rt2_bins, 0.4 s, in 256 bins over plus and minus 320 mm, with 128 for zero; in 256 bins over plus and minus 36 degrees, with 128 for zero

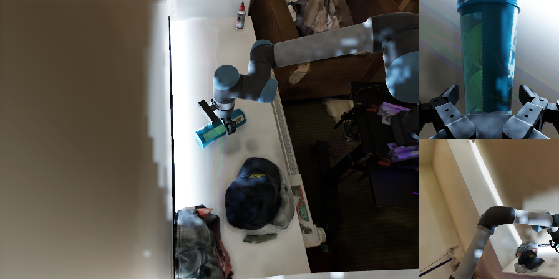R 792 52 58, 0 0 -100, 61 -80 0, 85. Camera 800 591 975, 3 -45 -89, -100 -8 0

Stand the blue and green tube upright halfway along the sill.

0 128 128 121 128 128 128 12
